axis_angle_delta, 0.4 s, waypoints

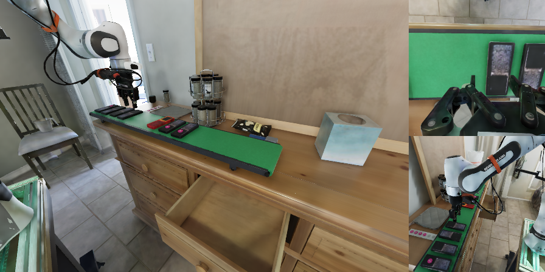R 509 230 102, -2 3 -100, -25 97 4, 62. Camera 250 -611 335, 59 66 -47, 73 -68 -4

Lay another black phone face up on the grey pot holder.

position: -0.6 2.1 -1.0; rotation: -0.84 -0.53 -0.07 1.7; gripper: 6.2
